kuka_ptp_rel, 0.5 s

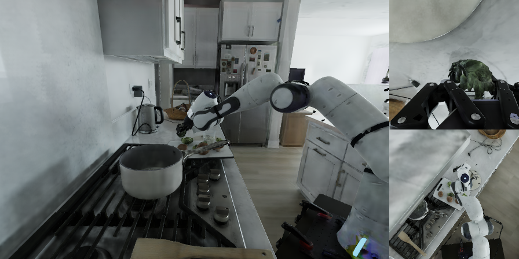R joints -1 53 3 -70 -9 163 4, 908 23 49, 65 0 -76, -2 100 -1, 46. Camera 50 744 421, 68 -67 -30, -69 -72 2

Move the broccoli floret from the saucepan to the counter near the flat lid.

PTP_REL {A1 0.10, A2 1.11, A3 -0.06, A4 1.44, A5 -0.20, A6 -0.46, A7 0.16}
GRIP(85.2)
